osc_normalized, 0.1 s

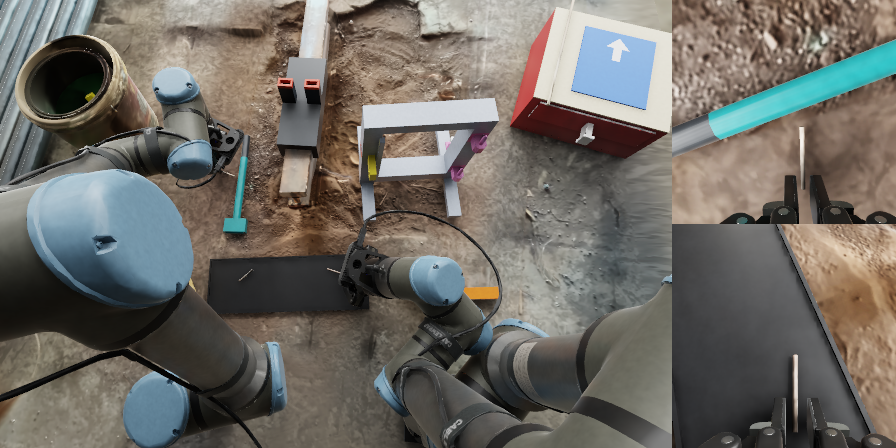R 269 -38 21, 13 51 -85, 97 -23 1, 17. L 528 317 2, -7 9 -99, -95 29 10, 12. Camera 159 -57 831, 27 6 -96, 8 -100 -4

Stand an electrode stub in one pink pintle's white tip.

[0.000, 0.000, -0.003, 0.000, 0.000, 0.000, 0.61, 0.000, 0.000, 0.000, 0.000, 0.000, 0.000, 0.72]
